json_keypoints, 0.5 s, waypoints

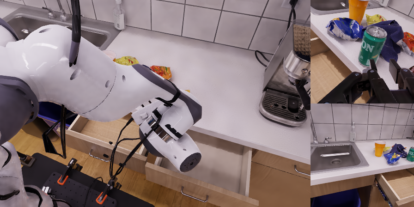R 469 -158 297, 65 66 -37, 75 -62 21, 27. Camera 3 -385 942, 59 24 -77, 38 -92 0
{"arm": {"points": [391.4, -237.3, 341.5, 451.6, -142.9, 292.2, 487.2, -172.4, 302.0]}}

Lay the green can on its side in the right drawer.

{"arm": {"points": [418.5, -216.0, 301.6, 479.1, -113.8, 272.4, 514.0, -145.4, 272.4]}}
